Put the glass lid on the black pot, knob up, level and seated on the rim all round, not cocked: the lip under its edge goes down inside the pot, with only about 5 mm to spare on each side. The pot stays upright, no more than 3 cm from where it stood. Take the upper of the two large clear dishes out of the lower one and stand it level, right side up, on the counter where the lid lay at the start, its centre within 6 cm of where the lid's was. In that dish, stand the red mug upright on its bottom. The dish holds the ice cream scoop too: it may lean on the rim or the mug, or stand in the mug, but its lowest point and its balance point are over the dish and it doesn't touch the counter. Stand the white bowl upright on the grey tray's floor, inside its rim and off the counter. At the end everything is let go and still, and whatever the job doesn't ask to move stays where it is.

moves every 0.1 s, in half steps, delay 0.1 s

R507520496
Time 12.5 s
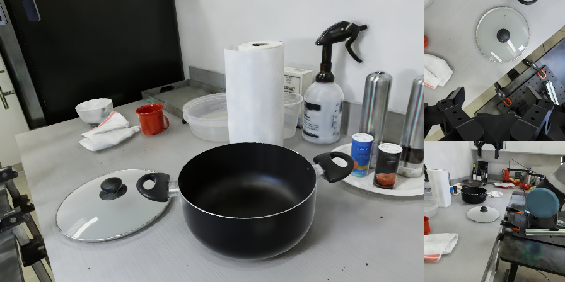C526 R411503395501600500491500400085

R515538493
R528576487
R536598481
R543622477
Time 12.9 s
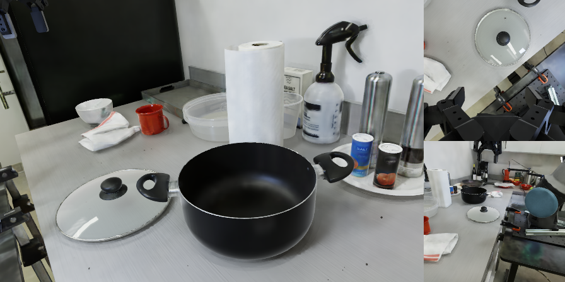C526 R415511394502600500491500400085

R545626476
R545632476
R545632476501500504500
R544634474
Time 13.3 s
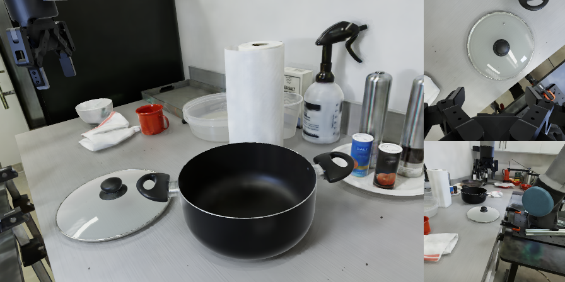C526 R424533390502600500492500400085

R544634474
R541634477
R537634479
R527628483
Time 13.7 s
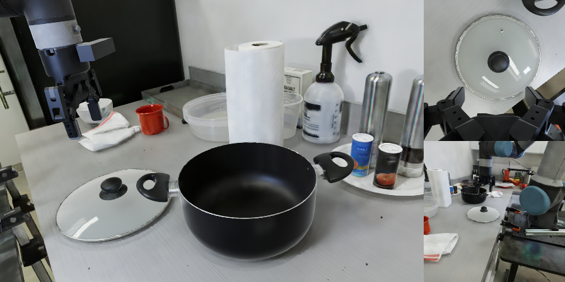C526 R432554386501600500492500400085

R520622486
R510594490
R503570495
R497534497
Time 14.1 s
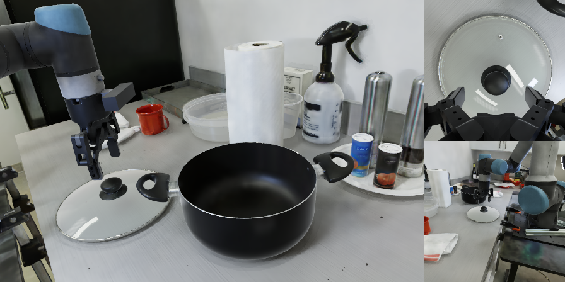C526 R438576383501600500492500400085

R494518499
R492504499
R492504499
R492504499
R492504499
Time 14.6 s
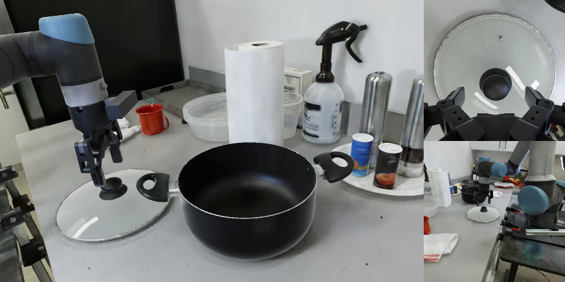C526 R438579383501600500492500400085

R494502499
hold
hold
hold
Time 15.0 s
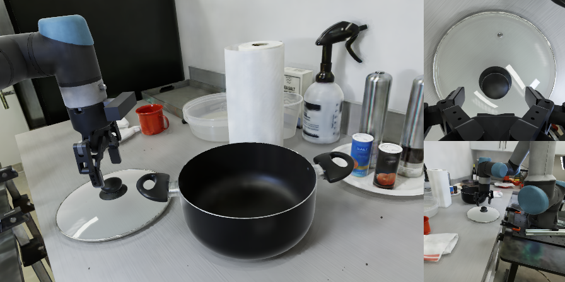C526 R437579383500600500492500400085

R500512500
R500524497
R500530497
R500526500
R500516500500500503460
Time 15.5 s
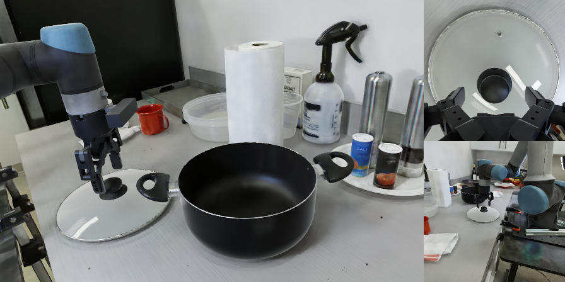C526 R437583382501600500491500400085

R498508501500500503460
R500502500500500500460
R501500502500500500460
R501500502500500500460
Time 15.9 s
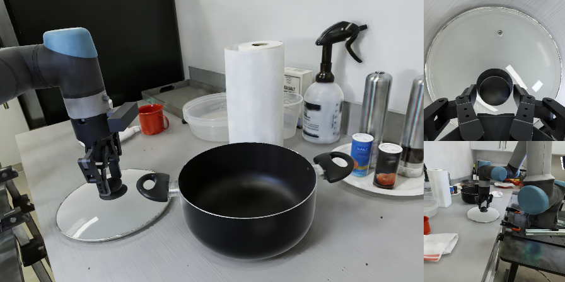C526 R437584382500600500491500400053

R500502500500500500460
R501502502500500500460
R500500500500500500460
R500500500
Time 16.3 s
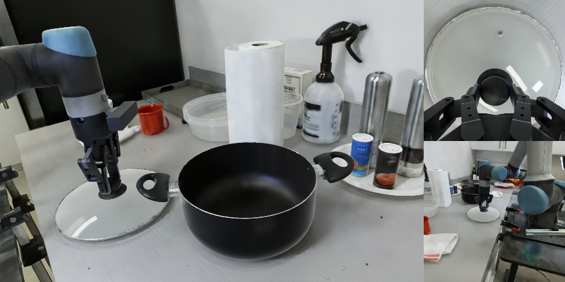C526 R437584382500600500491500400042

hold
hold
hold
hold
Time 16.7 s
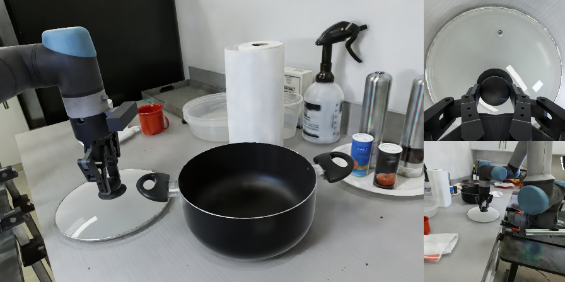C526 R437584382500600500491500400042

R500496500
R500492500
R502484499
R503478500
R503470500
R504468502
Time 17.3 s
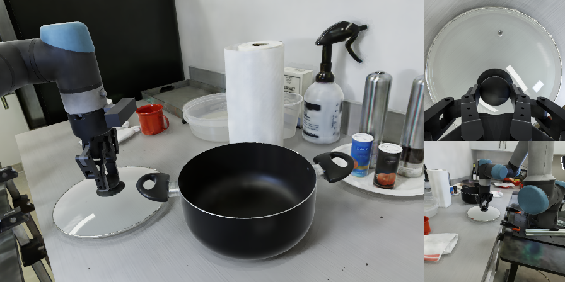C526 R436582382499600500491500400042

R504474499
R506486501
R506494501
R504498502
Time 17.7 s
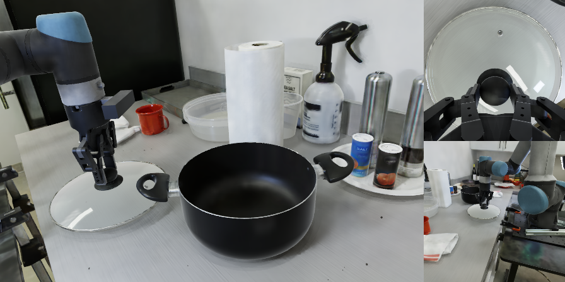C526 R436578382499600500491500400042

R506498501
R504498502
hold
hold
hold
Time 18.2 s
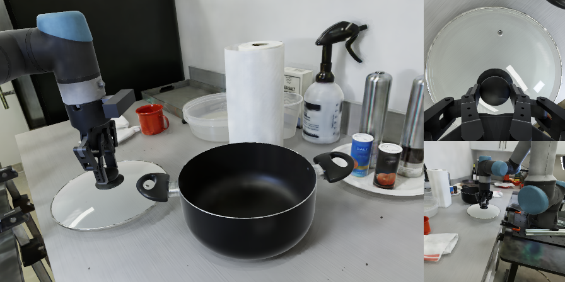C526 R437578382500600500491500400042

hold
R488482507
R473466514
R463426521
R461402522
R480374514
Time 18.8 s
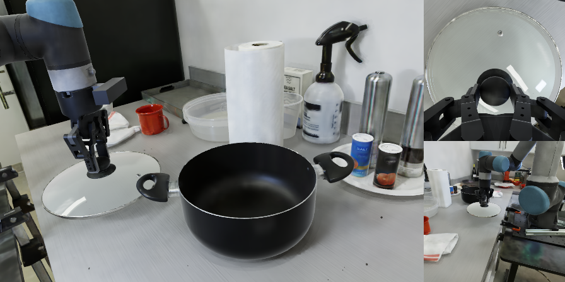C526 R432569385499600500491500400042

R499366506
R557398487
R598438474
R632482461
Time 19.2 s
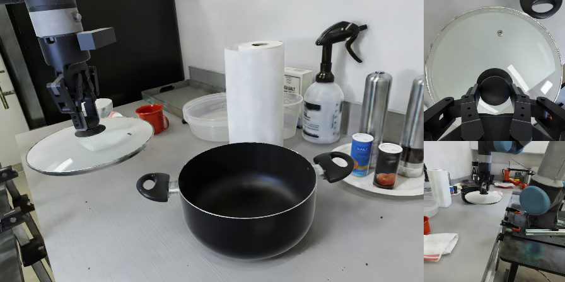C526 R436548385500600500491500400042

R635494459
R637506459
R637504459
R637506459
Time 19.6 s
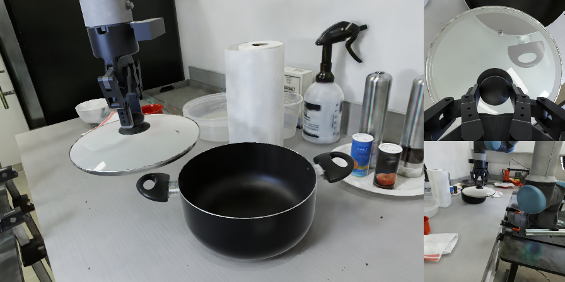C526 R461547378500600500491500400042

R636504457
R636508457
R636510457
R626518461
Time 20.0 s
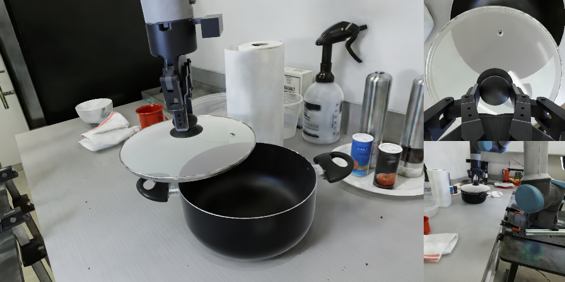C526 R486548371500600500491500400042

R617524466
R586526475
R563524482
R528514490
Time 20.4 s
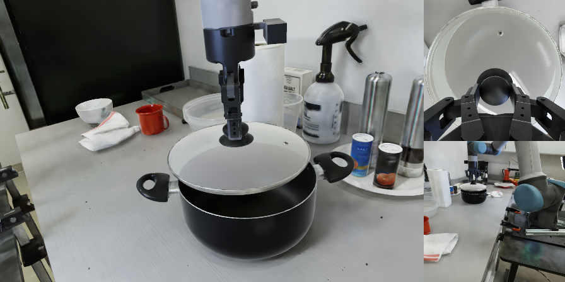C526 R505551366500600500491500400042

R512506493
R499502496
R500502497
hold
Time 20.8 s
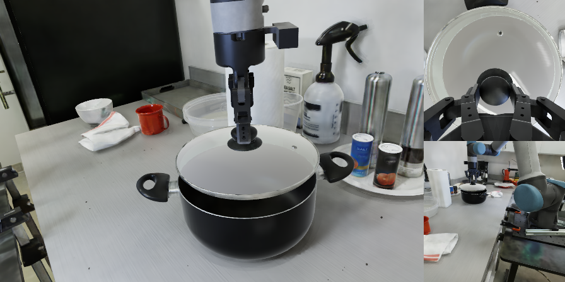C526 R508553365500600500491500400042

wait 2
R496514493
R494526487
R494530487
R496528493
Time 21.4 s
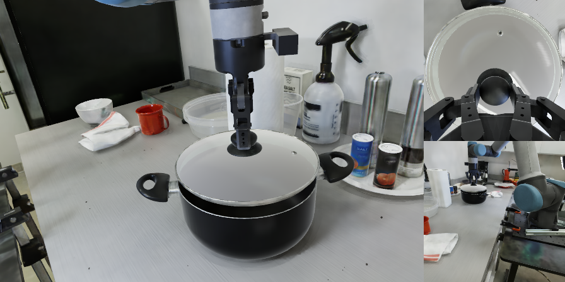C526 R508555363500600500491500400042

R499526498
R497526500
R497518500500500500520
R497510500500500500520
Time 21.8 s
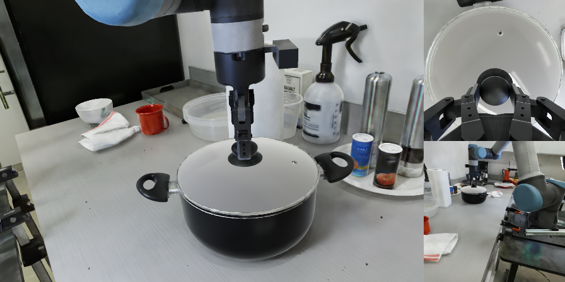C526 R508559363500600500491500400042

R497504500500500500520
R497504500500500500513
R497504500
R497504500
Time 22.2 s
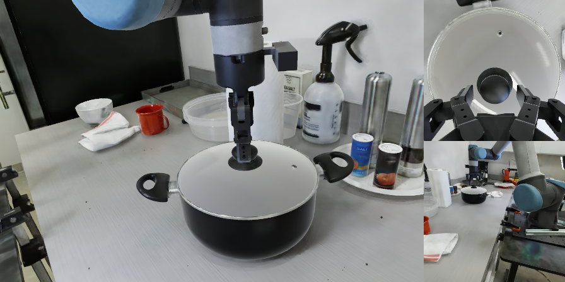C526 R508560363500600500491500400062

hold
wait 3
R500474500
R500448500
R476430528500484500500
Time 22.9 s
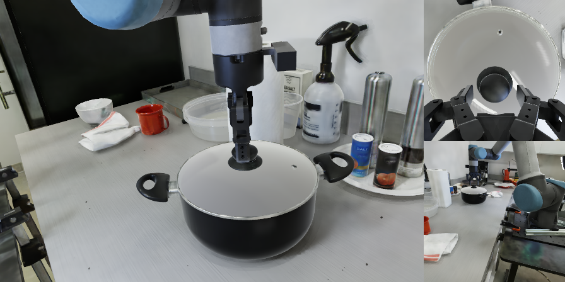C526 R507558363500600500491500400062

R451432554500468500500
R421456589499448498491
R405482605499440498491
R395500615499434498488
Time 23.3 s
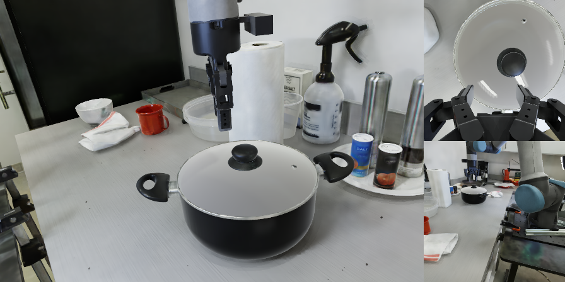C526 R500549371500600500508500400061

R397500614500434500495
R405502620500432500490
R410506626500432500494
R423510636499430496492
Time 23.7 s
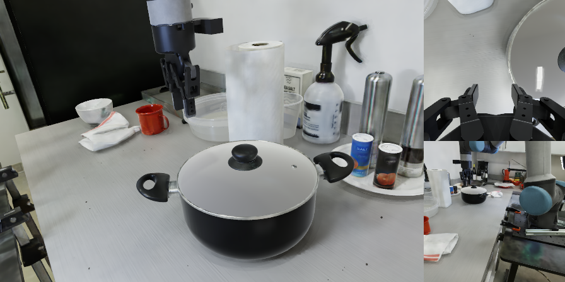C526 R479550395500600500553500415045

R433512639498430491500
R451516645496428485500
R462522648494428484500
R477528651493428482500
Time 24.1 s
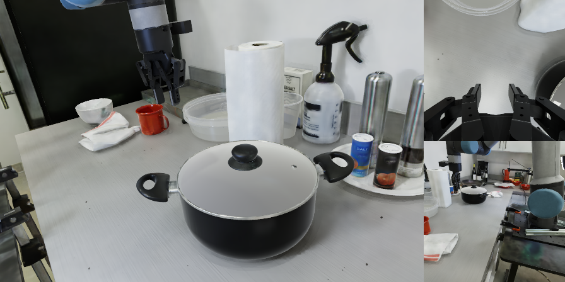C526 R468553420506600499585494447040

R488530652494430484500
R497530653493430482500
R497530653493430482500
R505542638496446485500
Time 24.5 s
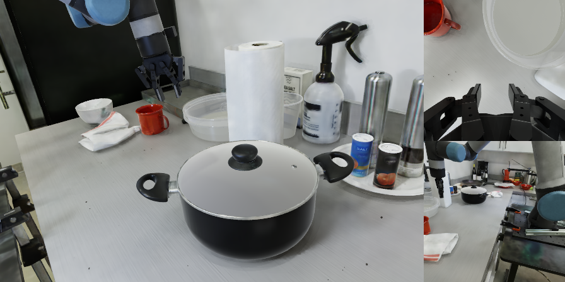C526 R465558448517599500598483490040

R512554625497460490500
R520556587499482496500
R518548560499492498500
R512526527
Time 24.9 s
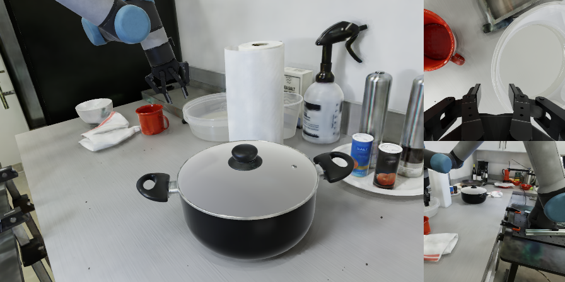C526 R467567468522597503597477513040

R504510515
R501498504
R501498504
hold
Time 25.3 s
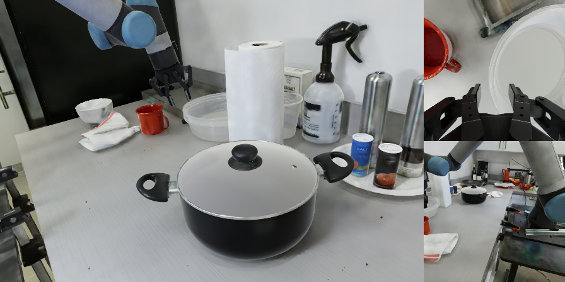C526 R469570470522597503597478513040

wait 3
R507516502
R514532504
R514542504
R513538503
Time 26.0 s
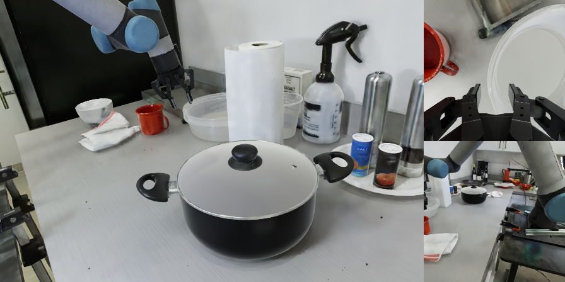C526 R470573471522597503597477513040

R507522499500500500460
R506510498500500500460
R503500497500500500463
R503500497500500500478
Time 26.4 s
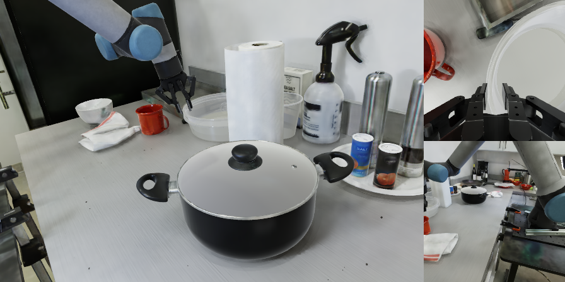C526 R471577471522597503597477513015

R502500499500500500492
hold
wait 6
R499486498
R497472500
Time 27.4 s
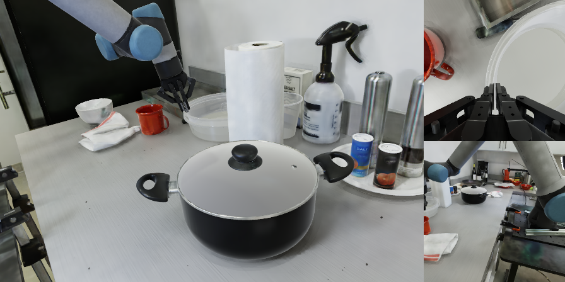C526 R471577471522597503597477513003

R497464500
R496464501
R497474503
R500482503
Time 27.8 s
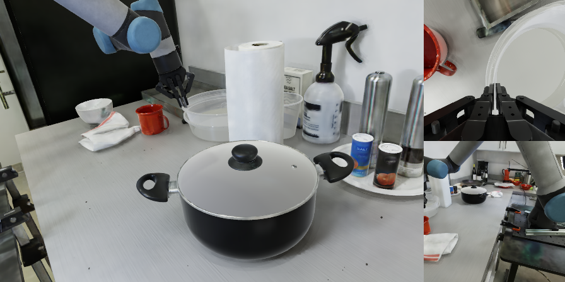C526 R470573470522598503597478513003

R500490503
R500492503
R500492503
R500494503
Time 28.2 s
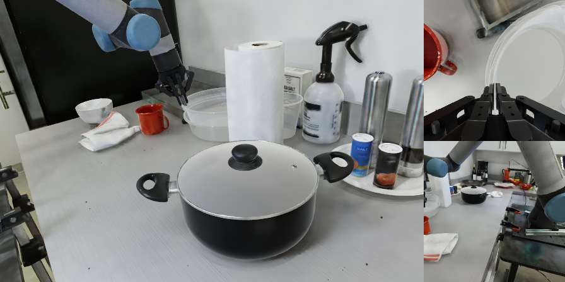C526 R470572471522597503597478513003

R498496501
hold
hold
hold
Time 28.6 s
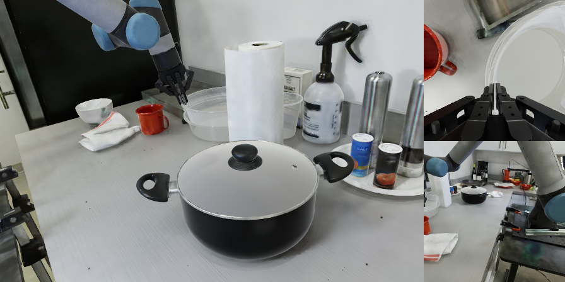C526 R470571471522597503597478513003

hold
R497474500
R493450501
R480420498
R468410496
R428422476500510500497
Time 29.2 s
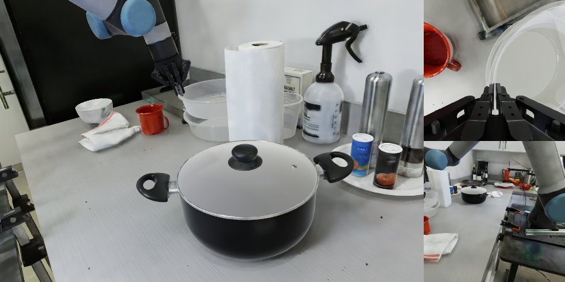C526 R468561471522597503597478513003

R396444462500520500497
R369466445500530500497
R367476439500532500497
R373494421500536500497
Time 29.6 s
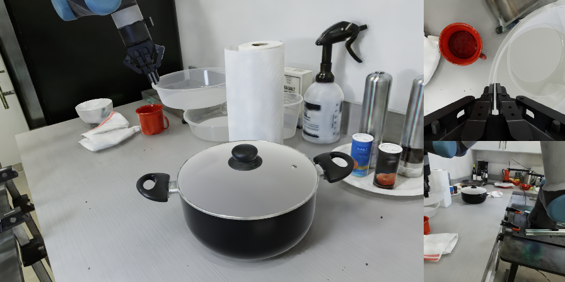C526 R449551464523597500597477500003

R379504410500538500497
R396520394500546500497
R410528385498552501497
R424538373498556501497
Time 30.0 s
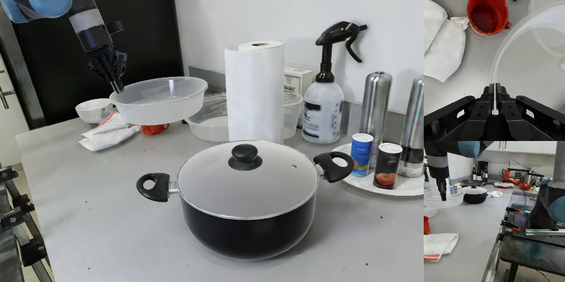C526 R428552447522597494594477474003

R431542370500554500497
R437556370500552500497
R441564378500552500497
R456586406498534501497
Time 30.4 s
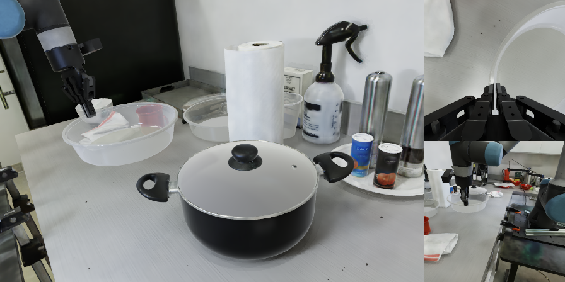C526 R415560423518597487580478444003

R470602432500518500497
R484592462498506501497
R488568473
R495544488
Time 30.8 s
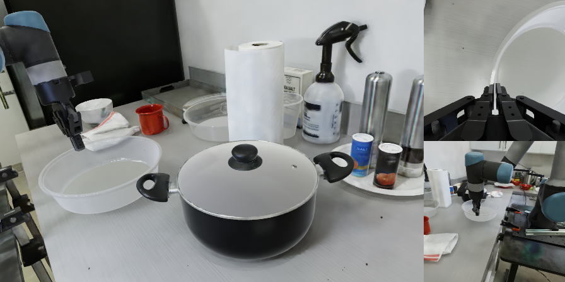C526 R410576412517597485572478435003

R496538493
R497522497500500500527
R496512495498500501527
R496506495498500501526
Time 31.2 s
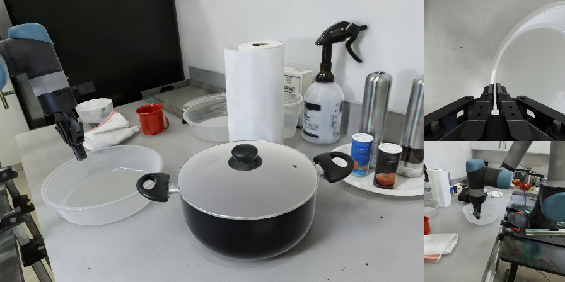C526 R410581411517597485572477434010

R497506497498500501514
R497504497
R497504497
R497504497
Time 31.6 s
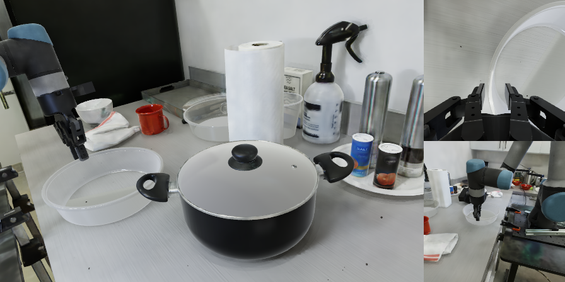C526 R410581411517597485572477434030

hold
hold
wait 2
R495474504
R491448508
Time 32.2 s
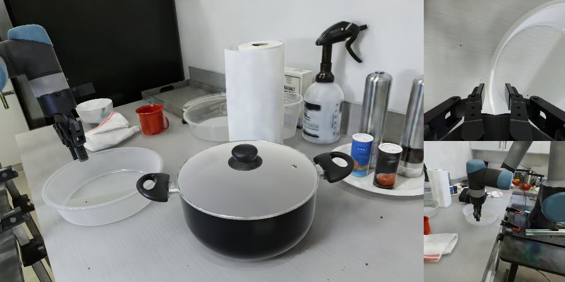C526 R409581411517597485572477435030

R494414536503502500500
R501400561504504502500
R525424606507508505500
R543460633509510508500
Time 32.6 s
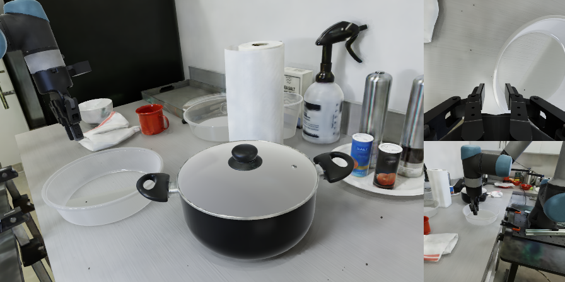C526 R409567418515598485571479433030

R555492652512510508505
R554496650512510508505
R554498650510510510506
R554496650512512511500
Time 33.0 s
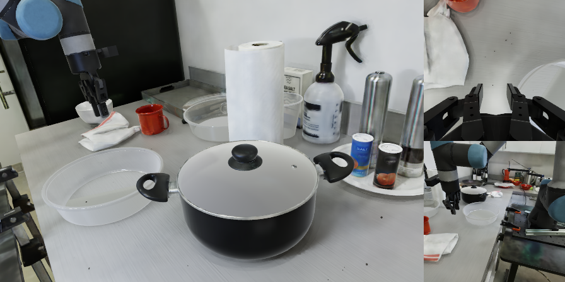C526 R417564441510599490568486428035

R554496650512512511500
R553498648512512511500
R548514639509508508500
R543528630508506506500
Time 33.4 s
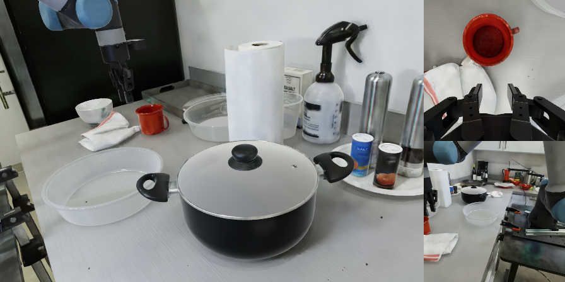C526 R429564471502600497562497422037

R529540595
R518540568
R506524532
R501508517
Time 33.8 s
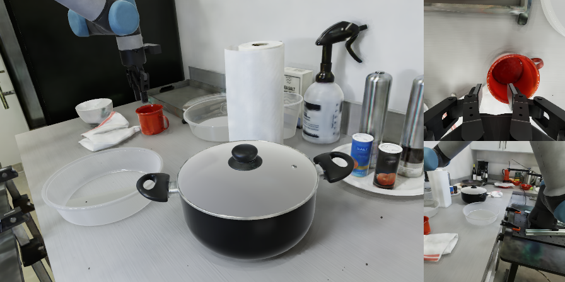C526 R434571487500600500561500421037

R498498504
R499498506
R499498506
hold
hold
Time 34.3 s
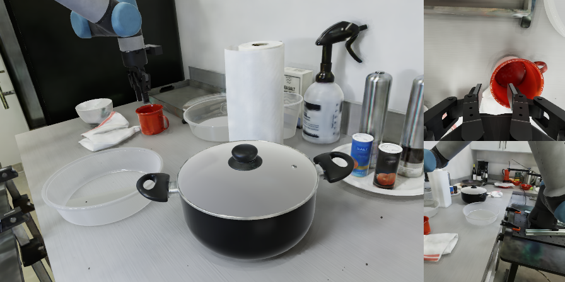C526 R434571488500600500561500421037

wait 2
R500512500
R500526500
R500536500
R499536498
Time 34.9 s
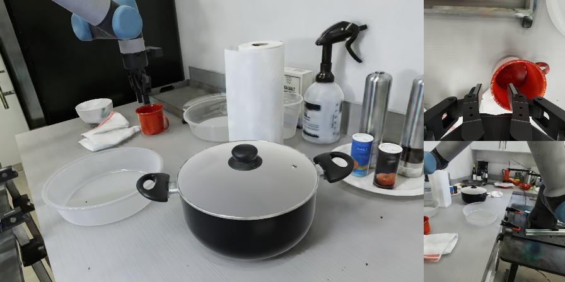C526 R434574489500600500561500421037

R499536498
R499534498
R499524498500500500463
R497512497500500500463
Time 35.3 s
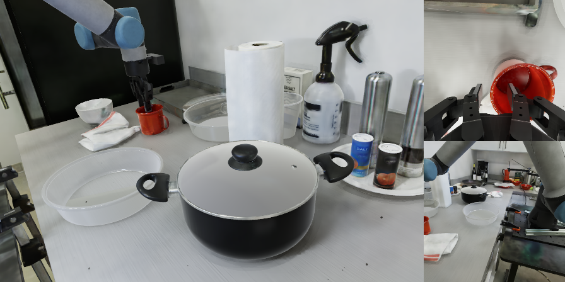C526 R434579489500600500561500421035

R497504497500500500467
R497502497498500501481
R497502497498500501495
R497502497500500500495
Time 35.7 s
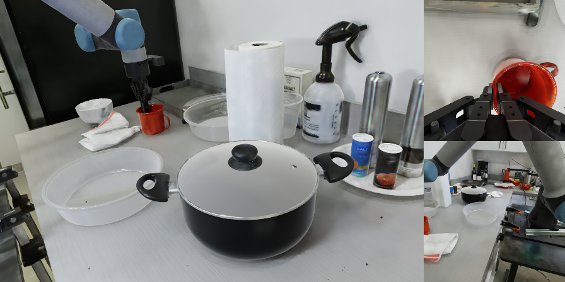C526 R434580489500600500561500421005

R497504497
hold
hold
hold
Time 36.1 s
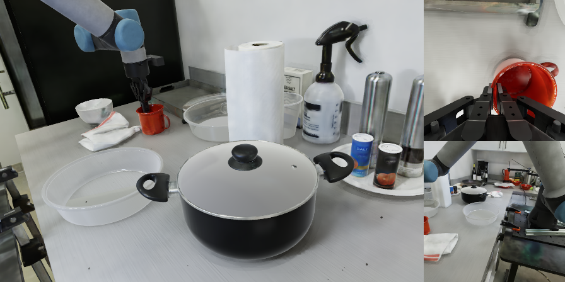C526 R434580489500600501561500421005

hold
hold
R499502498
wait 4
R499488498
R499474498
R499466498
R501464502
R503472503
